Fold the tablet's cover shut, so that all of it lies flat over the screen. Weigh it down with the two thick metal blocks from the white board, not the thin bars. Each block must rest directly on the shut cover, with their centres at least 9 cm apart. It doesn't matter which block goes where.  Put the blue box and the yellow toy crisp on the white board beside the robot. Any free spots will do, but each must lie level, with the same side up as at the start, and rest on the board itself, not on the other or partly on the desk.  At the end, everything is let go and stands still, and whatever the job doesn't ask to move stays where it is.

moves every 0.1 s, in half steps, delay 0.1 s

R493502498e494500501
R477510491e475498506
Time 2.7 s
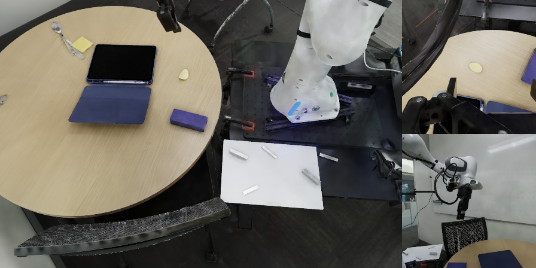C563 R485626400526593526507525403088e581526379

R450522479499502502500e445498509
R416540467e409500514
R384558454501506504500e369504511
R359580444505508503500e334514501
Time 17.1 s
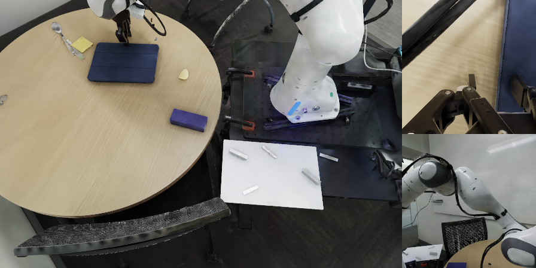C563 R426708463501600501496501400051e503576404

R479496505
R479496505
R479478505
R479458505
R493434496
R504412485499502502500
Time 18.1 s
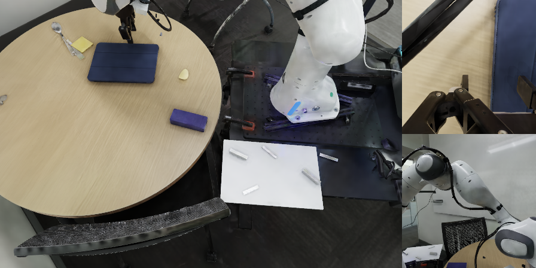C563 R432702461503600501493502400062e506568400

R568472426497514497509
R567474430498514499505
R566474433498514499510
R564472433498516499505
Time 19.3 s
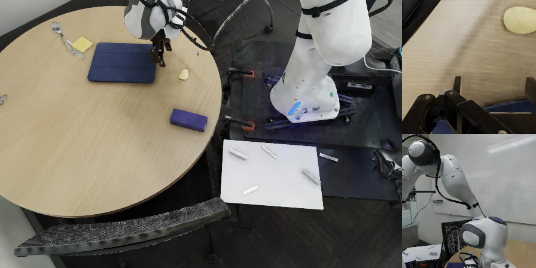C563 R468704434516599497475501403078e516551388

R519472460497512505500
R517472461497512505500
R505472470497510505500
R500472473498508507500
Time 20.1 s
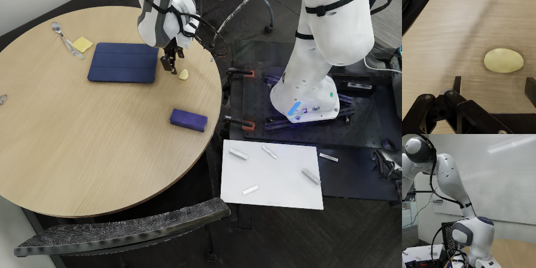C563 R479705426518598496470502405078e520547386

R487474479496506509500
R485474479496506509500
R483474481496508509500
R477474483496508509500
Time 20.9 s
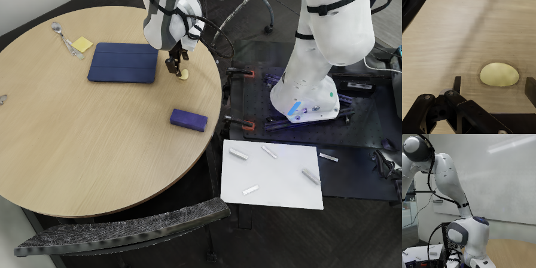C563 R483705424519598496469502405078e522545385

R467474490496506509500
R469476491498504509500
R478482493497504505500
R489492497
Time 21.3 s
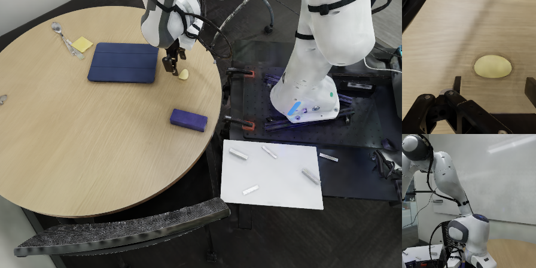C563 R479702423515599495467500406078e524544385

hold
R504504501
R505506503
R503506503
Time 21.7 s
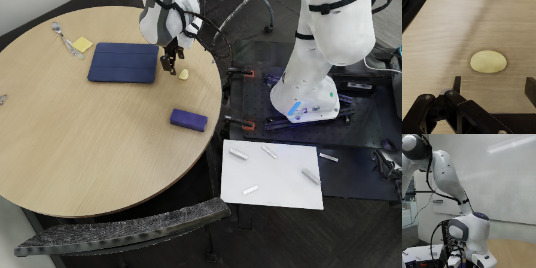C563 R478701422514599494466499406078e525543385

R501504504
R499504502
R497504503
R497504503
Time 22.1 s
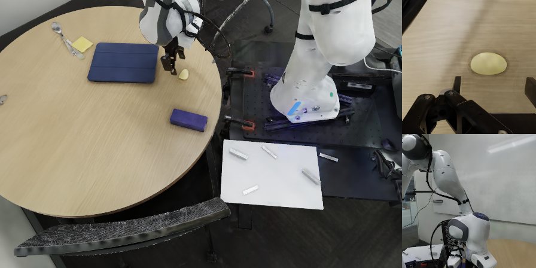C563 R479701422515599493466499406078e525543385

R499504504
R499504502
R500504502
hold
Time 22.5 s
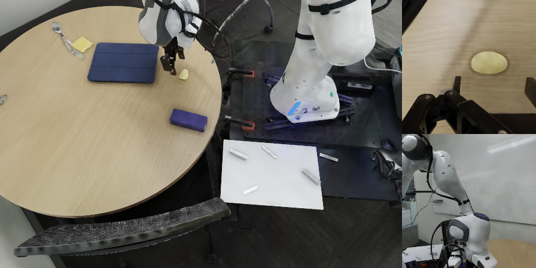C563 R478701423515599493466499406078e524544385

hold
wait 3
R513510495
R526520489502498500500
R528534489
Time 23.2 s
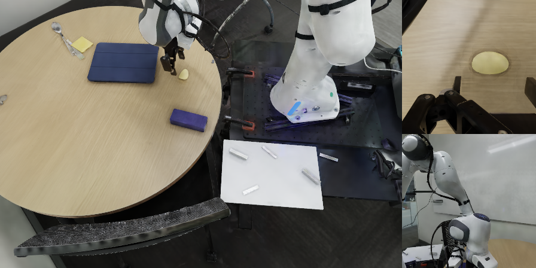C563 R479702423516599494466499406078e523545385

R526544488
R517544492
R511540495
R506526501500500502495
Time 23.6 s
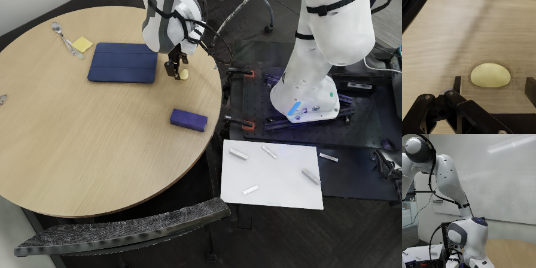C563 R482708421517598494467500406078e521546384

R503516503501500504495
R499508504501500504491
R495504503501500506495
R494502501499500504492
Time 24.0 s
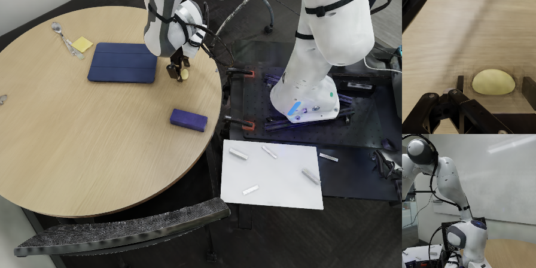C563 R483709421518598494466501406068e519548385

R496504501499498504495
R496504501499498504491
R496502501501500504495
R498500500500500502460
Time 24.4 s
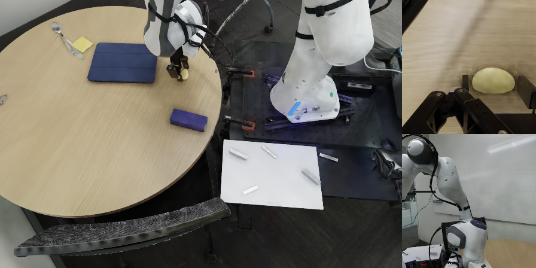C563 R483710421517598494467500406060e519548385

R502500500500500502460
R501498498500500500460
R503498497500500500460
R503486497500500500460
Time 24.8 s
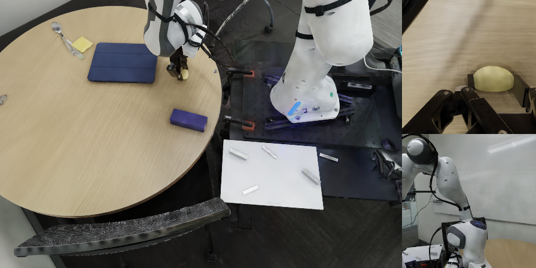C563 R482710421516599494467500406050e519548386

R503476497500500500460
R503438497
R503402497
R507408496
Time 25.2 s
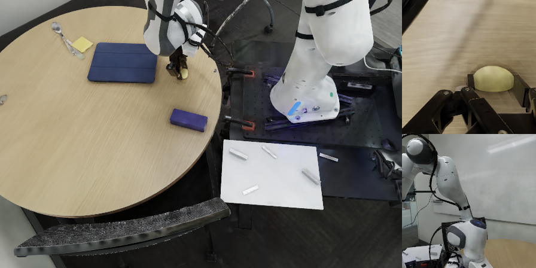C563 R482708422515599495467500406050e521547385

R512426489
R517454486
R522474488
R520484491501502494490
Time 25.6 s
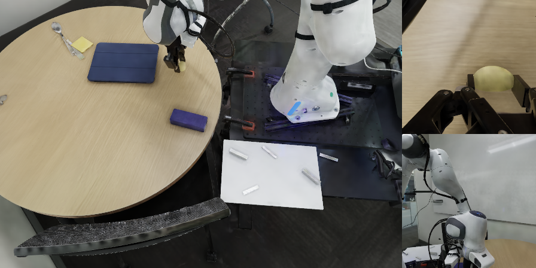C563 R480699422513599494467499406050e527541385

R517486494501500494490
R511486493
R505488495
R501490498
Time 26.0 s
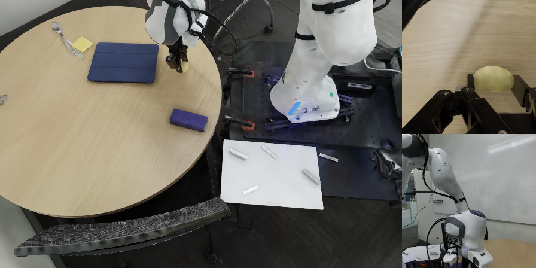C563 R483698421516599495467500406050e529540384

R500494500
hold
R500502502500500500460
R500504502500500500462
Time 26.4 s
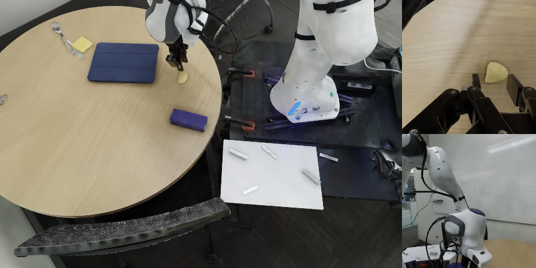C563 R483697421516599494467500406034e530539384

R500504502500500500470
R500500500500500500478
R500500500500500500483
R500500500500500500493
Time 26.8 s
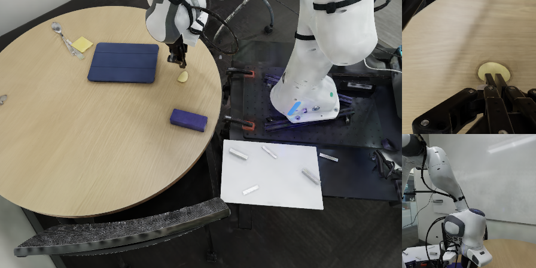C563 R483697421516599494467500406004e530539384

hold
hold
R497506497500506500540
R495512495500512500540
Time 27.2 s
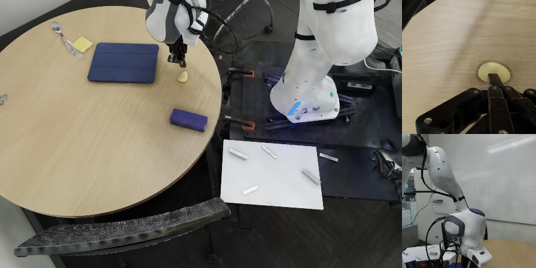C563 R483697421516599494467500406001e530539384

R492516492500516500540
R489522490500518500540
R487528487500520498540
R483532488500522498540
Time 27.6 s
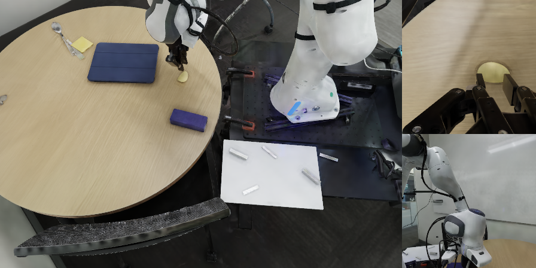C563 R483697420516599493460500408038e529540384

R486544491500516500540
R486550493500512500531
R487554499500506500523
R486554503500504502514
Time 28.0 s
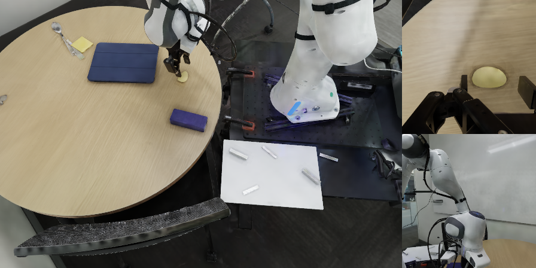C563 R484701418517598492454500411073e527542383

R485548508501502504505
R485544508
R487540507
R487540507
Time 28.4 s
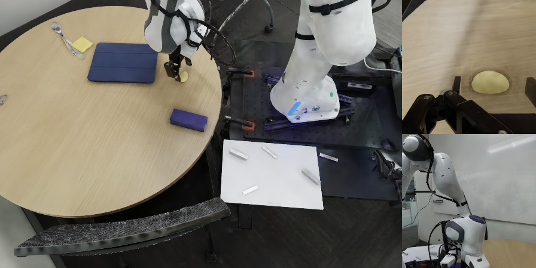C563 R484705417517598492453501412078e524544383

R487538507
R485534508501500504494
R485530508501500504494
R483526508499500504490
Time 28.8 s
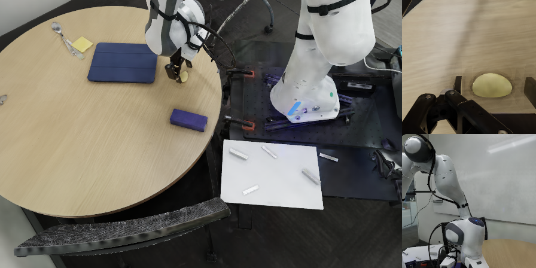C563 R484707417517598492453501412071e522545384

R485522506499500504495
R485520508
R485520508
R487518507
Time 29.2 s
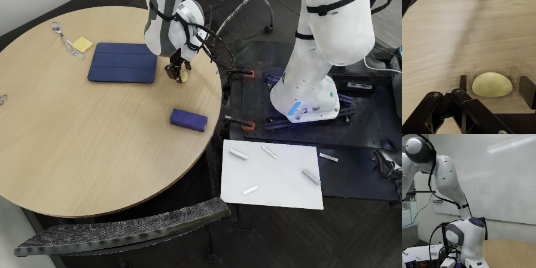C563 R484708418516598492453500412066e521546384

R493516504
R497510503
hold
hold
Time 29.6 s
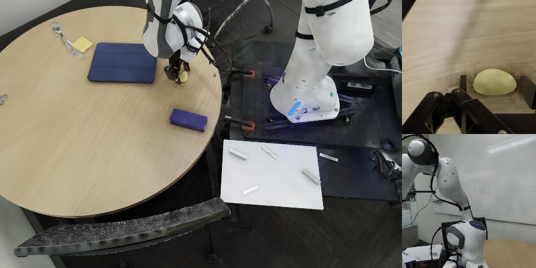C563 R483710418515598492453500412066e519548385

R500494498
R500494498
R501494498
R501494498
R501494498
R501494498
R501494498
R501494498
R501496498
R503496497
R506498499
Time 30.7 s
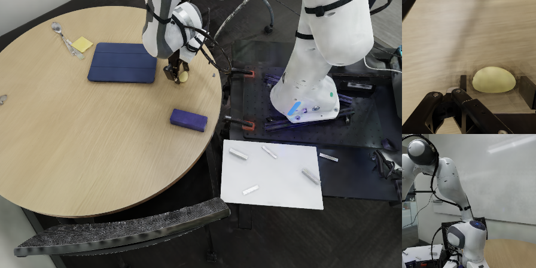C563 R482710418515599492453500412066e519548385

R506498499
R506500499
R504500499
hold
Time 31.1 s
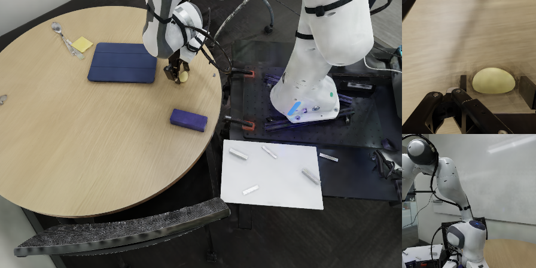C563 R482710418515599492453500412066e519548385

hold
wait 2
R500498500500500498492
R500498500501500498492
R500498500501500498460
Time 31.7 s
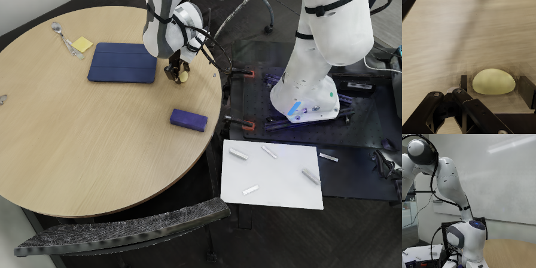C563 R482710418515599492453500412058e519548385

R500498500501500498460
R500496500500500498460
R500496500500500498460
R500486502500500498460
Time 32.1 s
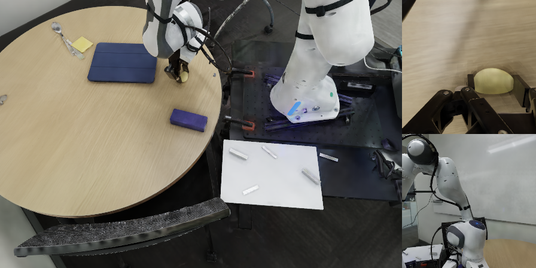C563 R482710418515598492453500412050e520548384

R499476502502500500460
R498440500
R500408498
R501420496
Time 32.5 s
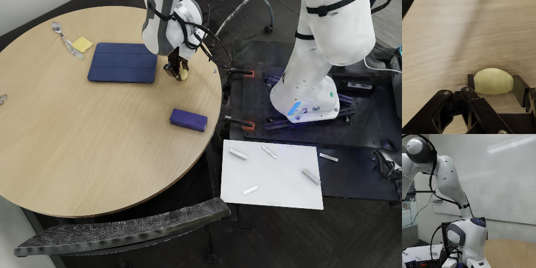C563 R482706419516598493453501412050e522546384

R502442491
R506472492
R510492498
R508500500
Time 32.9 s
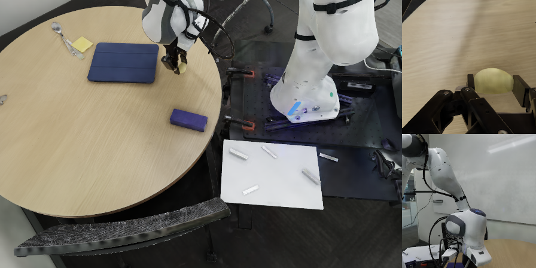C563 R481697418515599492453500412050e529540383

R505502503
hold
R497500503
R497500503
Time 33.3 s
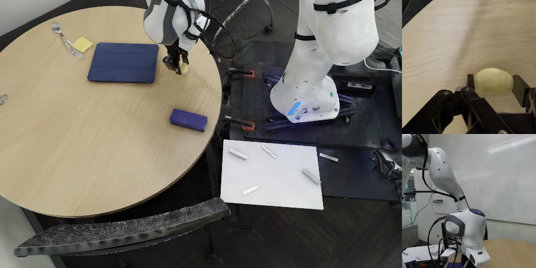C563 R483697418516598492453500412050e530540383

R497500503
R497500503
R497500503
R497500503
R497500503
R497500503
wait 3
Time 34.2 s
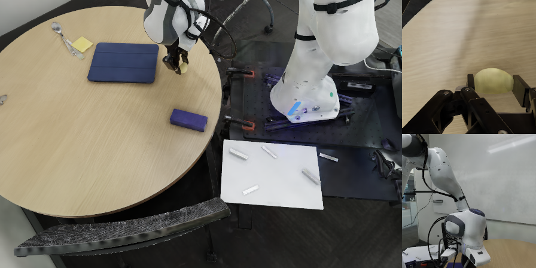C563 R482697418516598492453501412050e530540382

hold
R499498471
R498496443
R501494418
R506492400
R511492394
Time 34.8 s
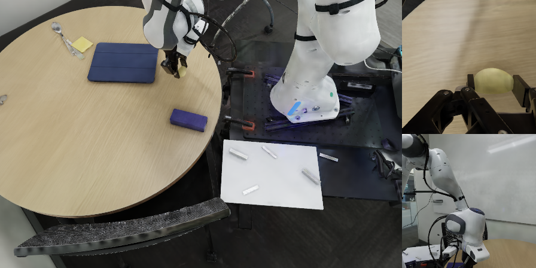C563 R481697412516598493453501412050e530539380

R516490395
R519488399
R521488402
R524488404
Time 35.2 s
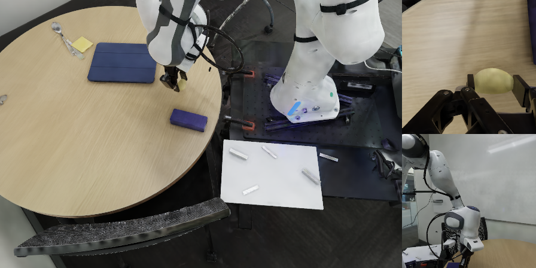C563 R482696397516598493454502411050e534537376

R526488403496502501490
R530488404
R530488404
R535488405
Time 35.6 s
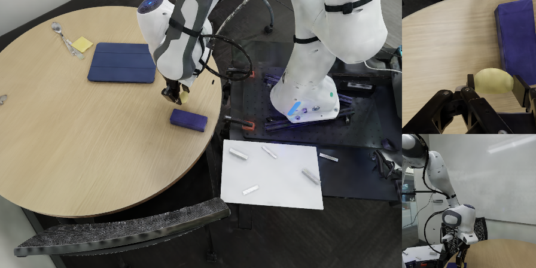C563 R485695381517598493454501411050e538535373

R537488405
R538488404
R541488406
R543488407
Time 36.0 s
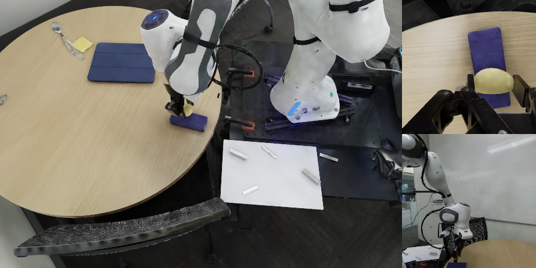C563 R488694369517598493454502411050e542534370

R546488409
R548488410496506501490
R551488412496506501490
R553488413496506501490
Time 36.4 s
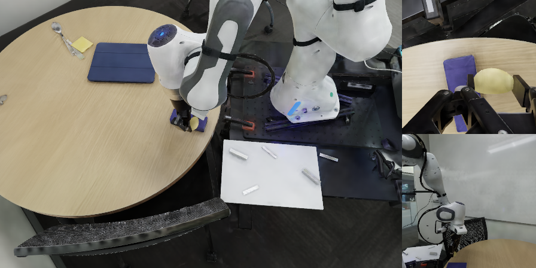C563 R494693355516598494454502411050e547532368

R555488413496506501490
R557488414496506501490
R560488415496506501490
R563488419496504501490
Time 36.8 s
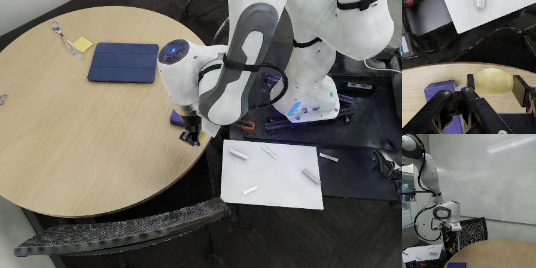C563 R500692344516598494454502411050e550531366

R565488420
R567488422496506499490
R570488423496506499490
R571490427496506499490
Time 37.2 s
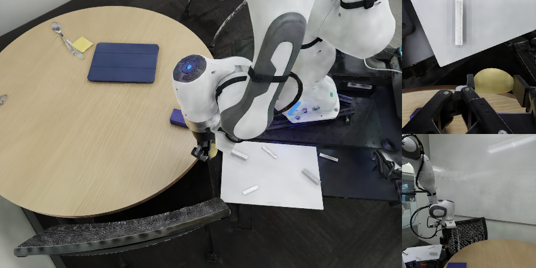C563 R510691330516598493453501412050e555530364

R571490429
R570500434
R564510443
R553514456
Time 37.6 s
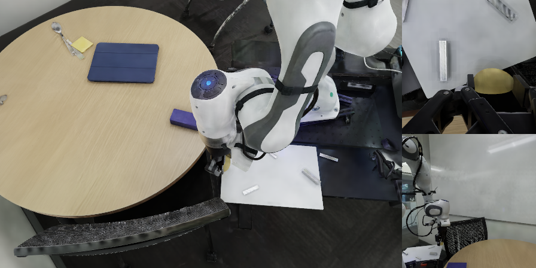C563 R519690320516598492453500412050e558530362

R539526472
R525536486
R518542491
R515542494
